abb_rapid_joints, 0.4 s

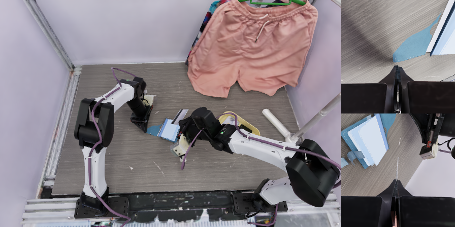R joints 44 85 47 -3 -12 -99, 298 -13 128, 38 67 -64, 35 54 77, 0. L joints -18 126 93 -61 18 4, 329 146 23, -16 -29 -94, -34 -88 33, 0. Camera -94 29 904, 49 0 -87, -3 -100 -1
T_ROB_R: MoveAbsJ [44.2,85.2,46.9,-2.9,-11.9,-98.7], vmax, fine, tool0;
T_ROB_R: g_MoveTo 0.2;
T_ROB_L: MoveAbsJ [-17.6,126.0,92.7,-60.7,18.3,4.4], vmax, fine, tool0;
T_ROB_L: g_MoveTo 0.0;

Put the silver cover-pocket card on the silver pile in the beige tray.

T_ROB_R: MoveAbsJ [38.3,83.7,62.8,-40.1,-8.1,-102.8], vmax, fine, tool0;
T_ROB_R: g_MoveTo 0.0;
T_ROB_L: MoveAbsJ [-18.1,110.8,87.1,-62.2,8.9,2.3], vmax, fine, tool0;
T_ROB_L: g_MoveTo 77.7;
